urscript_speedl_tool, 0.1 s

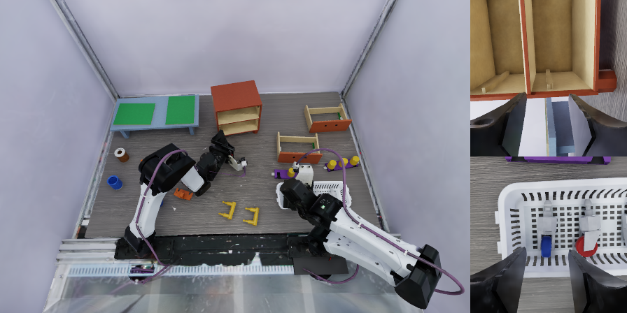R 205 851 328, 2 73 68, 100 -1 -2, 41. L -63 842 592, 44 6 90, -3 100 -5, 45. Camera 929, -1 86 51, 100 1 0

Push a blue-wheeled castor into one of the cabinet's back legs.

speedl(in_tool([0.004, -0.003, 0.001, 0.00, 0.00, 0.00]), a=5) # right
rq_move(138) # right
speedl(in_tool([0.001, -0.007, 0.004, 0.00, 0.00, 0.00]), a=5) # left
rq_move(129) # left
